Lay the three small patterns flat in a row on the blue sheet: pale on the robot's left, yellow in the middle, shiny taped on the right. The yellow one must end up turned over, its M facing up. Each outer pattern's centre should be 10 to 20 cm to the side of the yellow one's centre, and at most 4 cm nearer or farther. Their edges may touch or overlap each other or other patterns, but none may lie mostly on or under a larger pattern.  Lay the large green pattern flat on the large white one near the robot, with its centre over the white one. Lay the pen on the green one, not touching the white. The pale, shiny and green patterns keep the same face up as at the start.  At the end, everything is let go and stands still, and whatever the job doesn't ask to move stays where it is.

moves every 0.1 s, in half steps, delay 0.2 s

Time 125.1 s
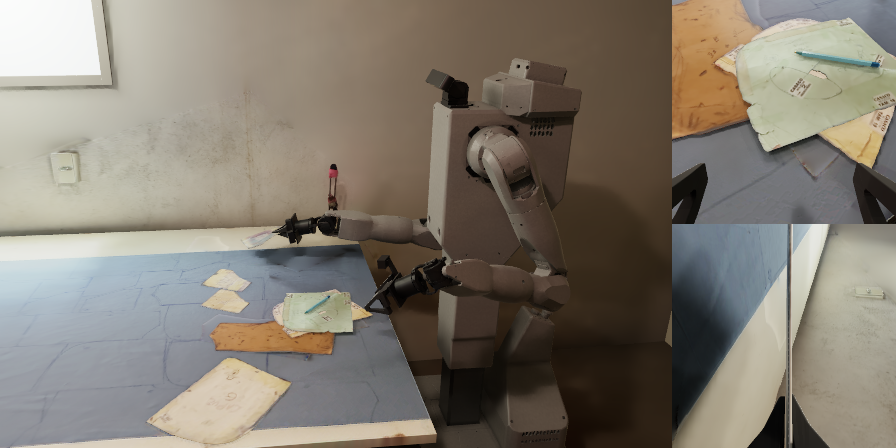C520 R438705776404524515476403504002e598709774 L523699621423555533539500592090e655704652 E500560

R427500470499496494498
R444502474499496494498
R434504463499496494498
R424506462499496494498
R431516467499498492498e429482487
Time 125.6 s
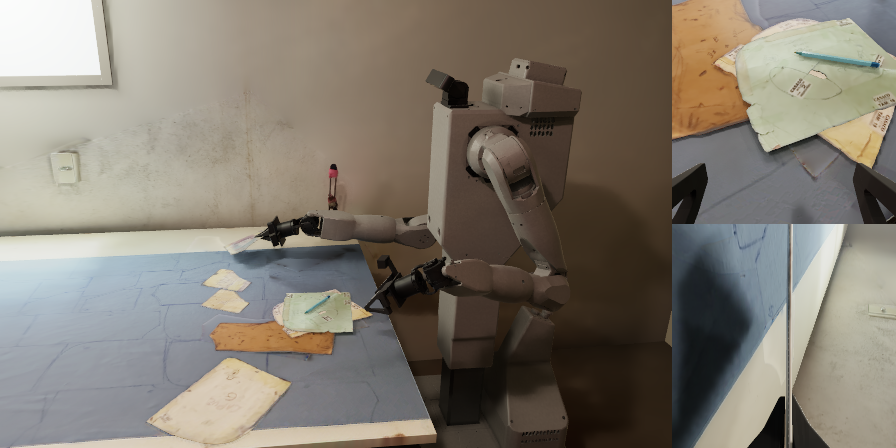C520 R422707768405530512470405504002e580706771 L523699621423555533539500592090e655704652 E500560

R448512475e447484490
R465512488498500498498
R473522493
R482524496498502496514
R490514495498500498507
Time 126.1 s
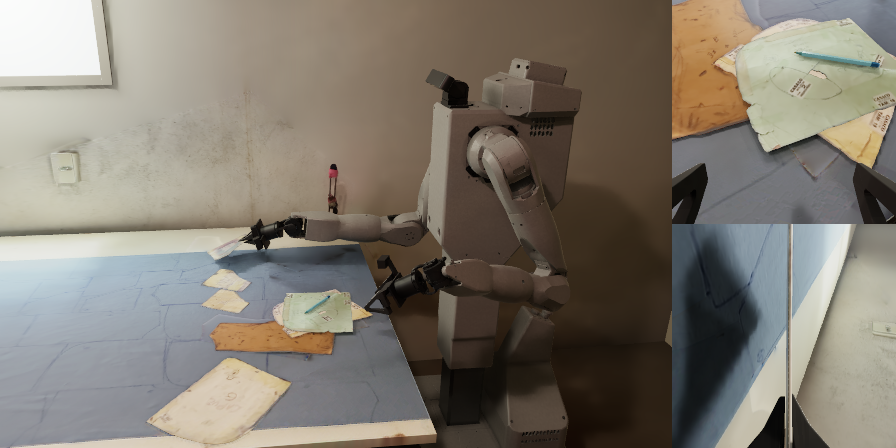C520 R409708760406533509467406502002e567703767 L523699621423555533539500592090e655704652 E500560

R496508498498500496522
R496504502498500496516
R496504502497500492529
R498508502497500486520
R498508502498502484529
